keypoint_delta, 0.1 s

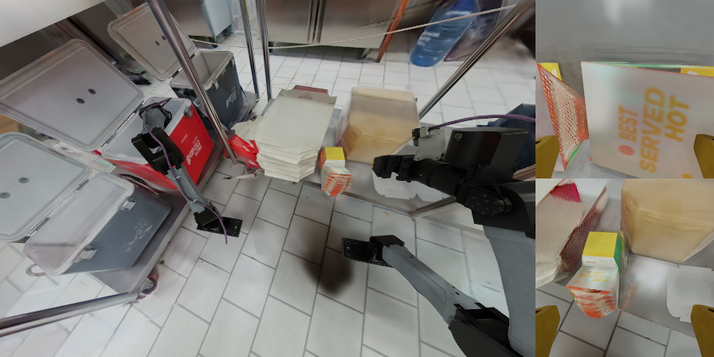R 343 400 254, 1 65 76, 100 0 -2, 92. L -518 608 529, -6 100 -1, 22 2 98, 92. Camera 716, -8 88 47, 100 10 0

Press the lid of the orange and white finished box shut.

R500500500495500500504500500 L502510504512499506509503498
